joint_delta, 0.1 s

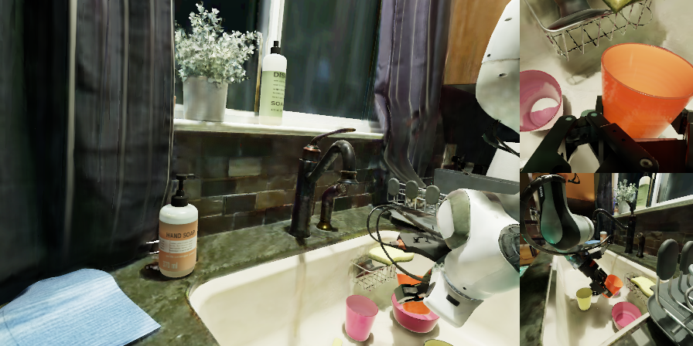R joints 1 26 -2 -149 -142 140 -12, 428 -78 -103, 56 -41 -72, -51 -85 10, 66. Camera 130 603 291, 82 -55 -18, -54 -84 9

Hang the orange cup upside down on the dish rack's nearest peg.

R502467504472502489511461
